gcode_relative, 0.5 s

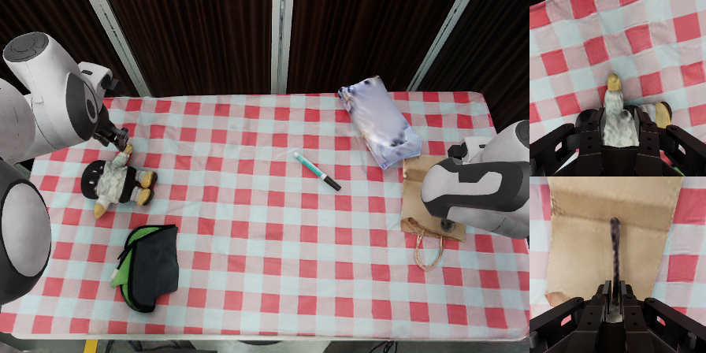R 410 -399 47, -1 -1 -100, 2 -100 1, 10. L 512 375 106, 3 -2 -100, -27 -96 1, 34. Camera 109 -7 895, 39 3 -92, 5 -100 -1

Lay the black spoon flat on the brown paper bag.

T1 G91 G1 X0.1 Y0.0 Z-1.8 A0.0 B0.0 C0.0 S0.0
T2 G91 G1 X2.7 Y-0.1 Z-0.1 A0.3 B0.0 C0.0 S34.0
